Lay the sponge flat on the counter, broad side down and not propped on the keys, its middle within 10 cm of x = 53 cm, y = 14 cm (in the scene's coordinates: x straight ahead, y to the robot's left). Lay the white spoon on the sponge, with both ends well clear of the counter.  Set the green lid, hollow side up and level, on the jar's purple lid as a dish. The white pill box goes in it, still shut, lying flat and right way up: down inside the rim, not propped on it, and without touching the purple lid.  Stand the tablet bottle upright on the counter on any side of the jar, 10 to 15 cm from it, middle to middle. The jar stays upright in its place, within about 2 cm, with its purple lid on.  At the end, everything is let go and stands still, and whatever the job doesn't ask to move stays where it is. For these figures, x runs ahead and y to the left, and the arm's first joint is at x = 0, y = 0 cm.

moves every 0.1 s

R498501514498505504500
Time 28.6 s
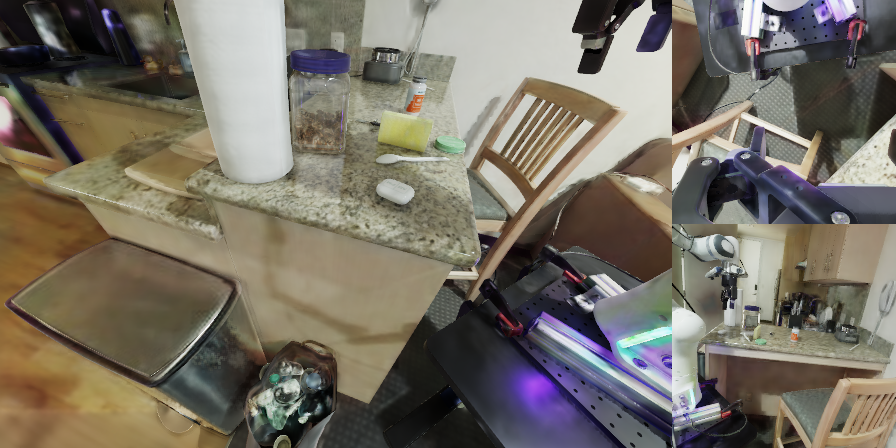C542 R590511339529596496409526468087e653442258

R496502528496511509500
R494506553491523517500
R492510571486533524500
R493514580480540526500
R493517583476543526500
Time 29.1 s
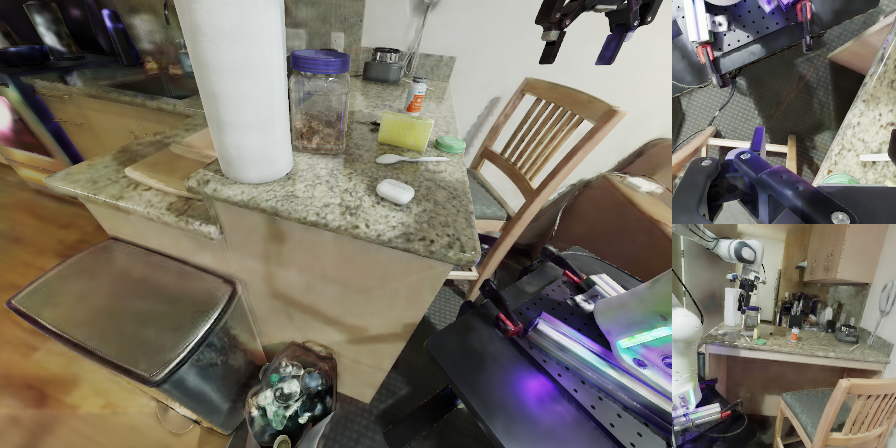C542 R590515358501598478400500497087e647438268

R493522581471543524500
R492525579469542522500
R490532576465540520500
R489537574463538518500
R482548562459535517500
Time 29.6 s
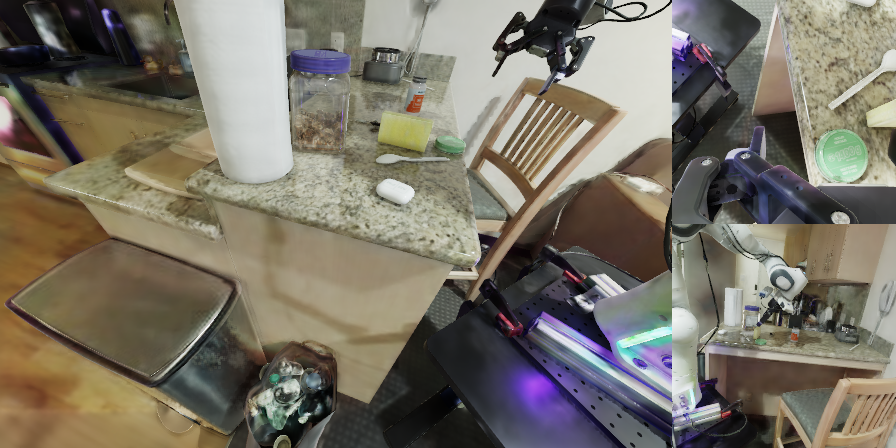C542 R589525381458580456414481547087e639432299

R476557551456531516500
R472553531461524513500
R470545515468517510500
R477525506478510506500
R484505503487506504500
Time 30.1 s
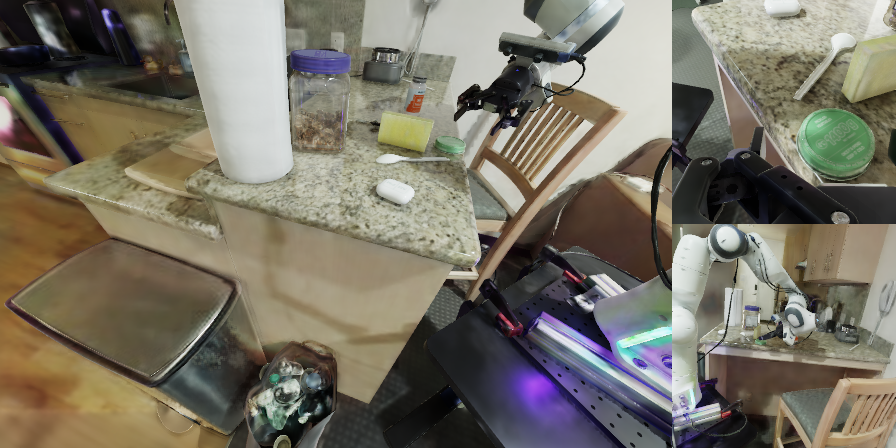C542 R580548390431547445436497577087e632442333

R491491504493503502500
R494485505496502501500
R496485504
R496487503
R497488502
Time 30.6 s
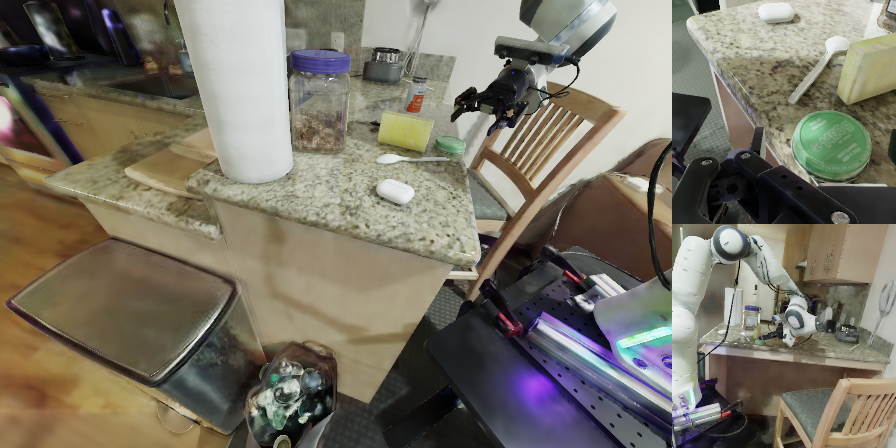C542 R578548391430545444437499578087e632443335

R497489502
R498491502
R499494501
R500496500
R500498500
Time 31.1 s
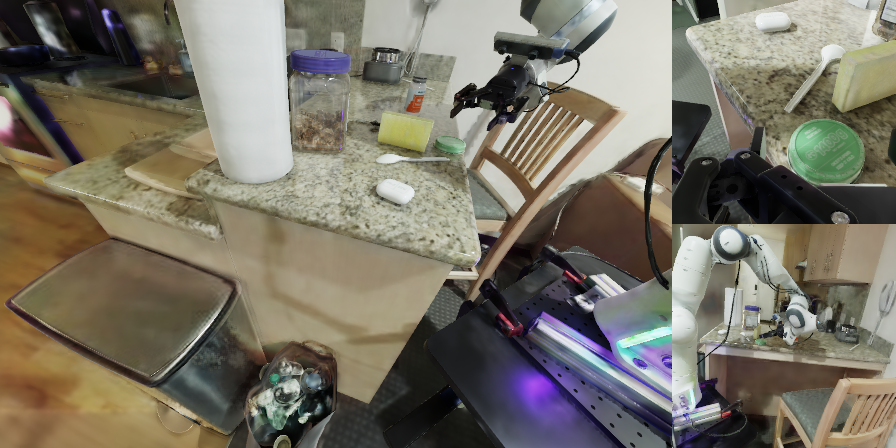C542 R578546391429543444438500578087e632443335

hold
hold
hold
hold
R497507497
R493513496
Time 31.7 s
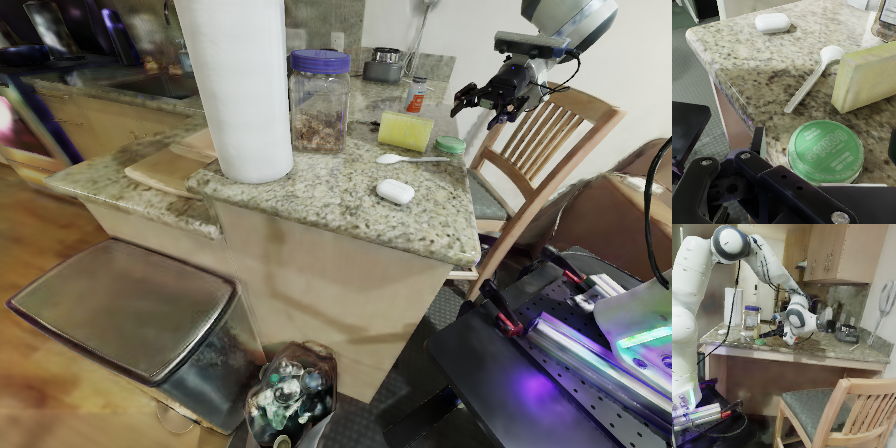C542 R577545391429543444438500578087e632443335

R490521495
R489528495
R488534497
R488538497
R486536497
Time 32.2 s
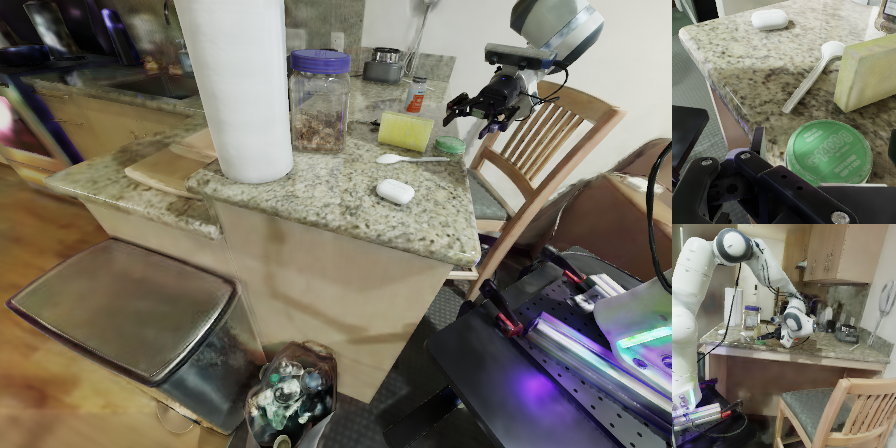C542 R573551389429542443438502579087e631444337

R484533495503499500500
R486525496504499500500
R489520497504499500500
R494515499504499500500
R498513500504500500500
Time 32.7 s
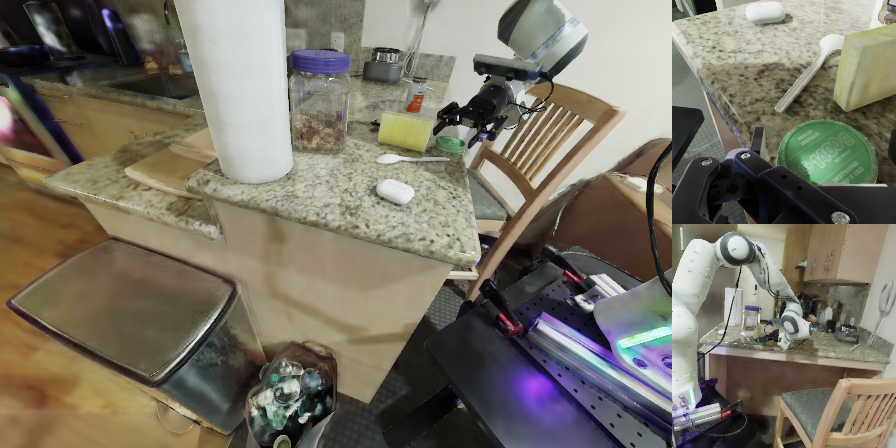C542 R569555388429541443438502578087e629446339

R500513501504500500460
R500513501504500500460
R500513500504500500460
R500511500503500500460
R500496499506498502460
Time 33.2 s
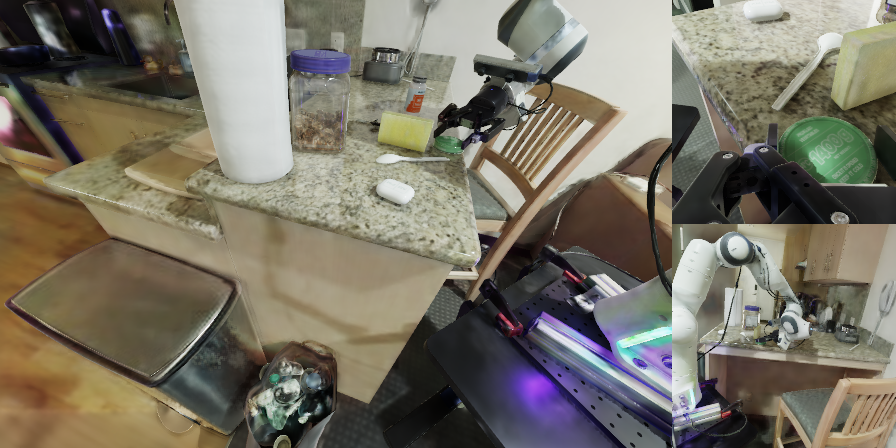C542 R569555388429542444438500578070e629445338

R500482499508498505460
R496457499519495514460
R493433499528492523490
R486419497536490529490
R482413493539489532490
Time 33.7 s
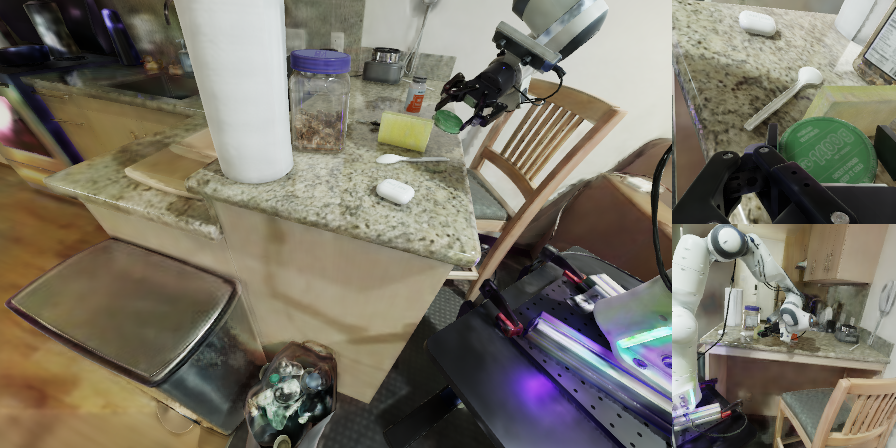C542 R565540391424541450436463568070e631441331

R476419490541489533490
R472426489542489532490
R466436489543490531490
R463443490544491530490
R458451492546492528490
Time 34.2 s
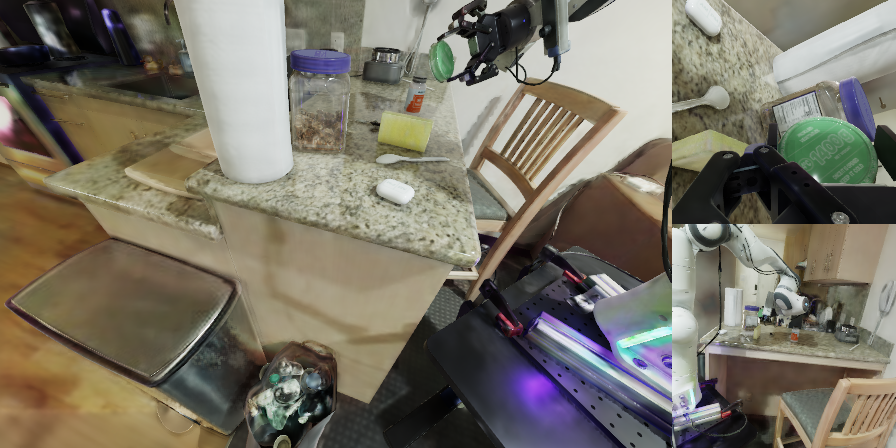C542 R552515390414531460457413525070e633435316

R455456493547494526490
R451461494549495525490
R449464494550496524490
R447468495550497522490
R445472496551497521490
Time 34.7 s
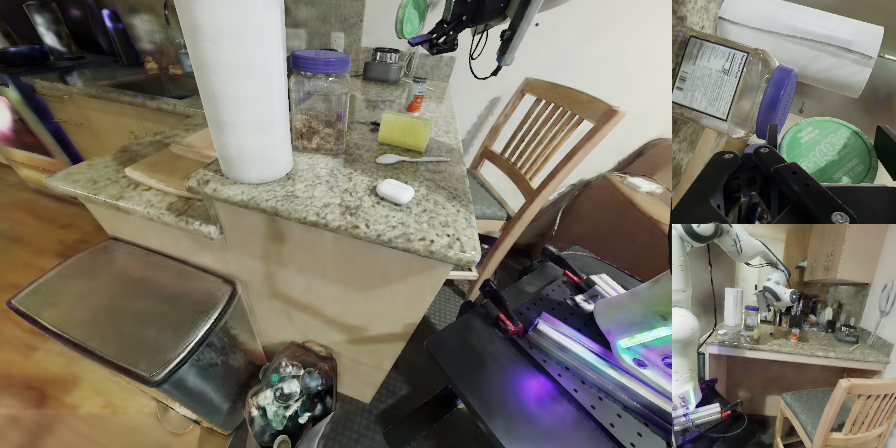C542 R531501390407523472488407464070e632433308

R442477497552498520490
R440480497552499519490
R436487499553500517490
R432493500553501516490
R429508503554502515490
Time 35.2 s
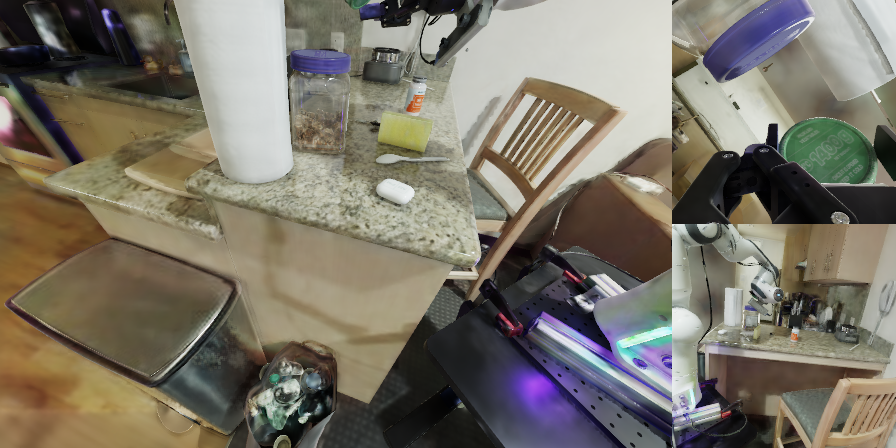C542 R508496388402515486505449414070e628434307

R427522506554502514490
R443534509546502511490
R459541511538502508490
R476532513524501506490
R486519513514501504490
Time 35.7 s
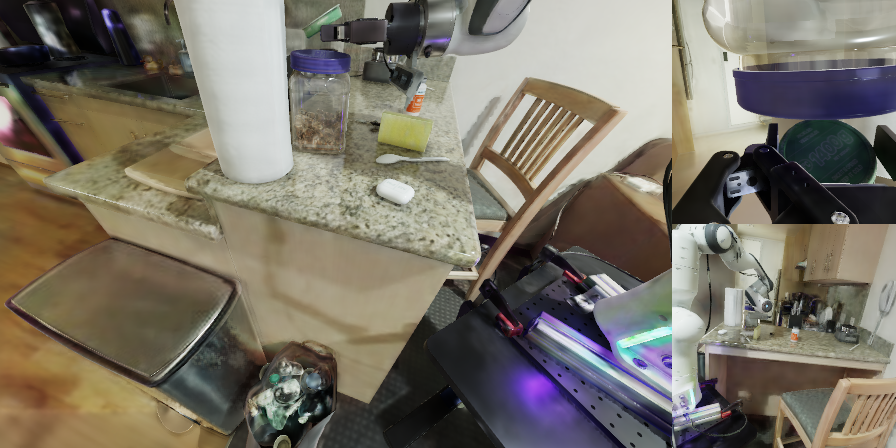C542 R492511387401509494506494400070e620437316

R491507511508500503490
R492499508505499503490
R493494506504499502490
R494492505503499502490
R494492505503499502490
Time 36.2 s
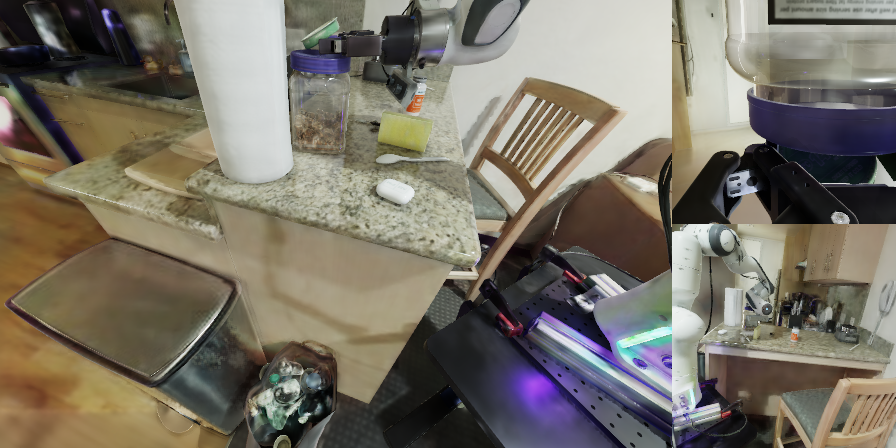C542 R491513388401509495505498400070e618438318

R494492505503499502490
R494493504503499502490
R494493504502499502490
R495494504
R496496502
R497499501
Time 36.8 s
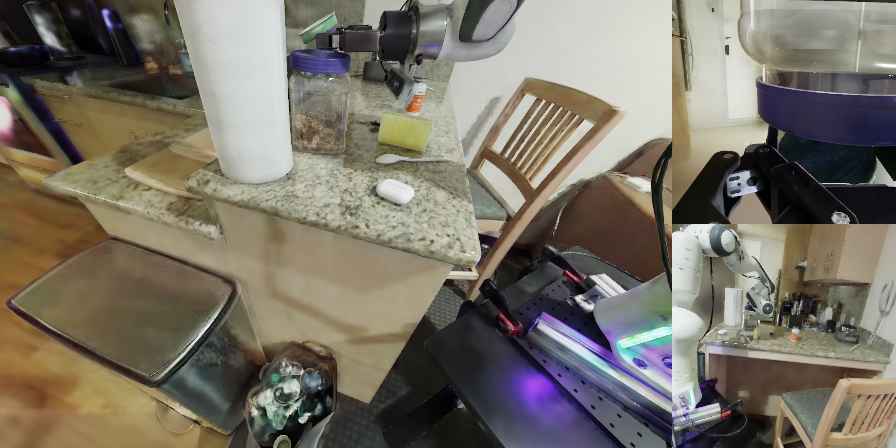C542 R490512390400508495505500400070e618438319

R499500499
hold
R501499498
R501499498
R501499499
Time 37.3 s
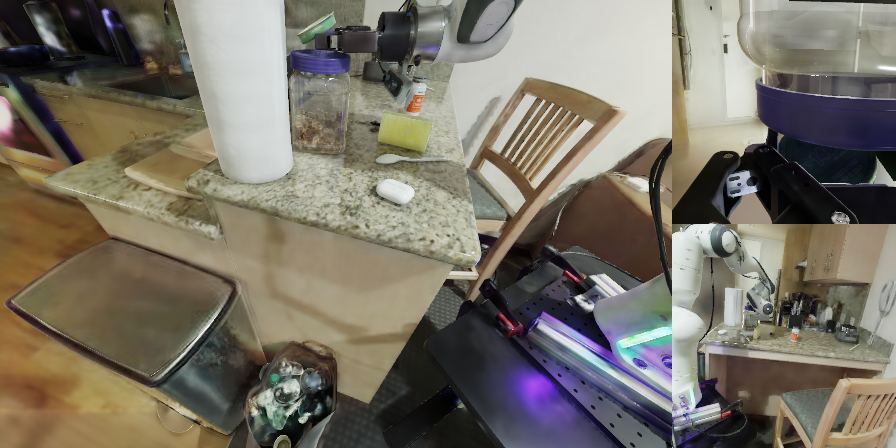C542 R490512390400507494506500400070e618439320

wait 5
R503502499501500497490
R504504498501500495490
R504505497501500492490
R505505498500501490490
R504503498499502491490
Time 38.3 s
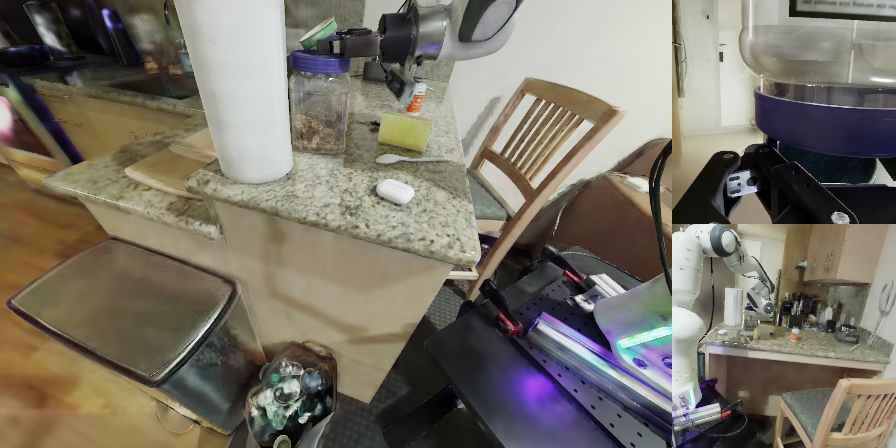C542 R491514389401512492508502400070e618439319

R503500499499502493490
R502499499499502495490
R502500499498502495490
R502500500498502496518
R502500500498502496518
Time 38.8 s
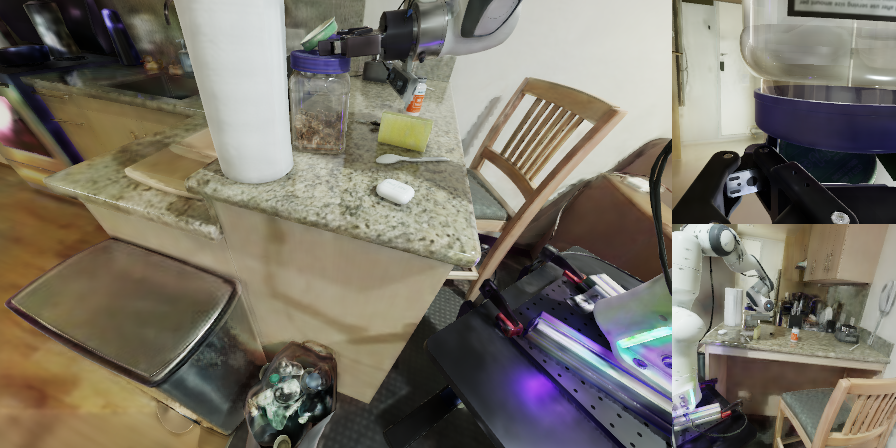C542 R491514389401515493508502400070e618438318

R501498499498502497518
R500498498499501498511
R500499498
R501501498
R501503500
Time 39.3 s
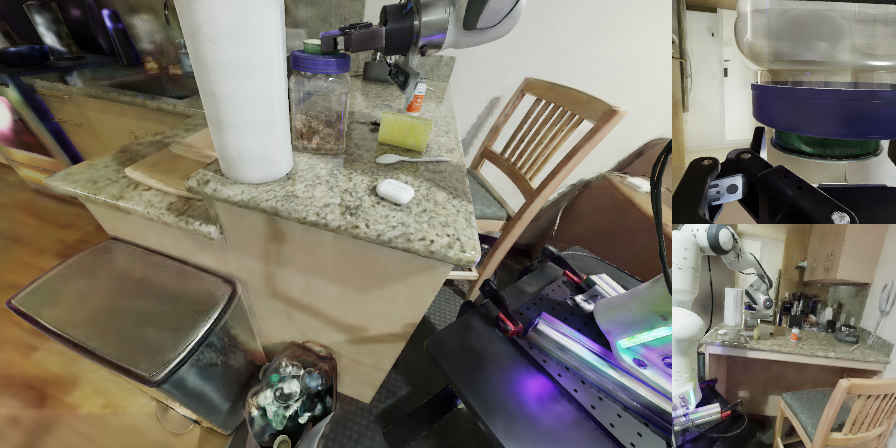C542 R491513389402518494506500400087e619438317

R502503500
R502503500
R501502500
hold
hold
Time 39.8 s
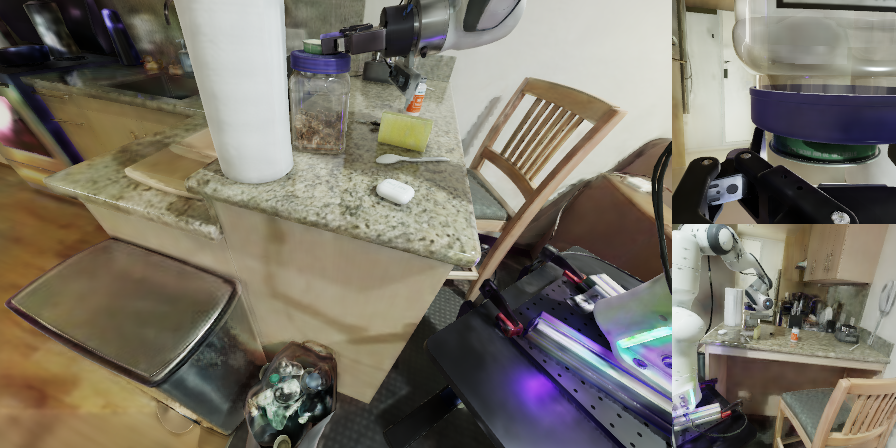C542 R491514389402518494506500400087e619437316

hold
R509490501
R518480502
R535471486495501490477
R550465468491502480477
R557476446488506470479
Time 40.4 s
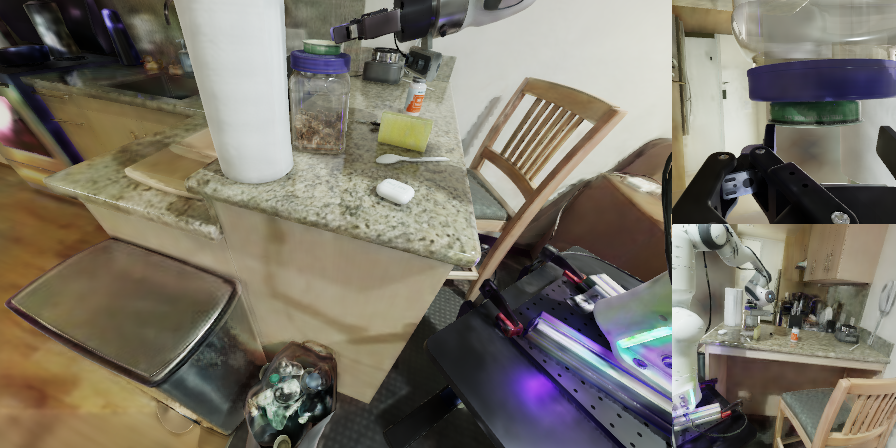C542 R499509386405530492506494400068e624435308

R560487430487509464490
R554505423487512462500
R540512439491511470500
R536522443491512470500
R527521462493510478500
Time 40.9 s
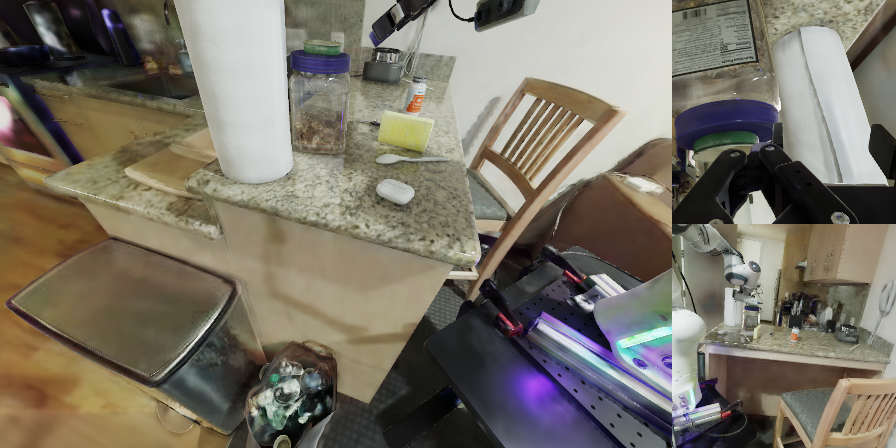C542 R515510363425566494490480403063e637433282

R528533459493513472500
R531543454492516465500
R531557449492519459500
R531565447493521457500
R527572457495521458500
